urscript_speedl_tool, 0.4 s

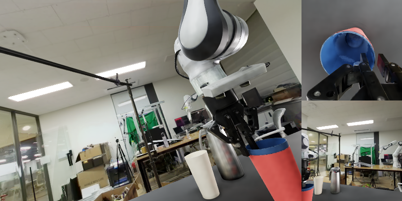R 219 109 384, 12 99 -2, -99 12 4, 23. Camera 272, 7 -21 97, 95 32 0

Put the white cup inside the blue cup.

speedl(in_tool([0.000, 0.000, 0.000, 0.00, 0.00, 0.00]), a=5)
rq_move(151)
